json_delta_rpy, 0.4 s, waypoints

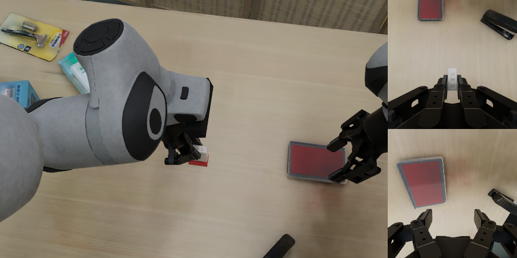R 470 -258 111, -21 45 -87, -97 -1 23, 62. L 428 18 168, 1 -36 -93, -100 -1 -1, 13. Camera 115 -35 893, 44 7 -90, 16 -99 0

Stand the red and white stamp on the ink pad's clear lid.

{"right": {"position": {"x": -4.5, "y": 46.0, "z": 38.0}, "rotation": {"roll": 9.3, "pitch": -6.8, "yaw": -0.9}}, "left": {"position": {"x": 23.3, "y": -60.0, "z": -9.1}, "rotation": {"roll": 1.1, "pitch": 0.3, "yaw": 0.6}, "grip": 0.00}}
